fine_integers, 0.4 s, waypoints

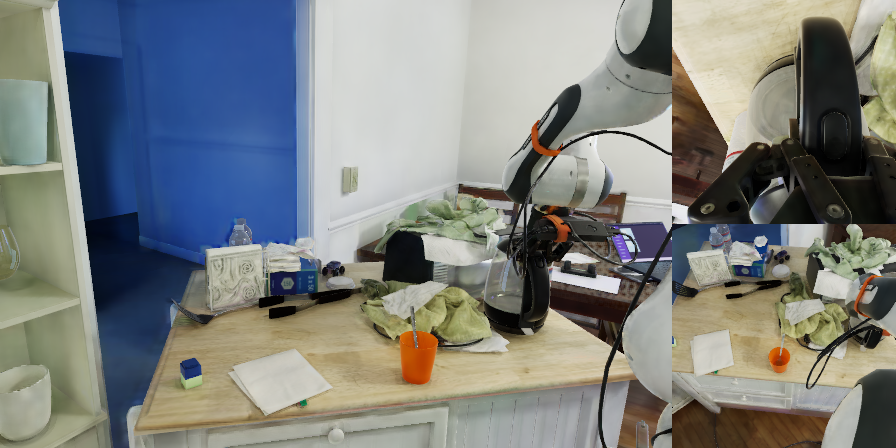R 281 -516 170, 17 -25 -95, 84 54 1, 40. Camera 118 556 507, 54 -81 -23, -83 -56 2
28125,-51624,17036,13695,25125,-2029,3959

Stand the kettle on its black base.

28239,-51423,16170,13596,25007,-2182,34
